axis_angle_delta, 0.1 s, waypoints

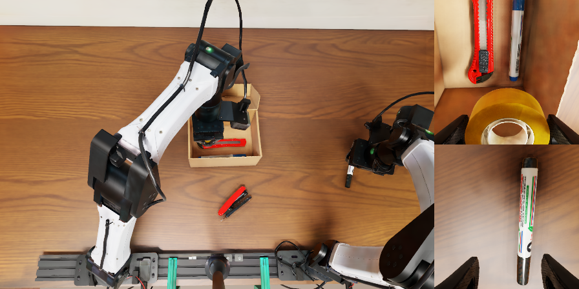R 264 -381 70, 16 -1 -99, -28 -96 -4, 43. L 320 26 131, -17 1 -99, -98 -6 17, 55. Camera 64 27 788, 33 -4 -94, -2 -100 3

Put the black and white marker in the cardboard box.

right position: -0.2 -1.0 0.3; rotation: -0.72 0.03 -0.70 2.5; gripper: 4.4
left position: -0.5 -0.8 0.1; rotation: -0.77 0.29 -0.57 2.2; gripper: 1.4
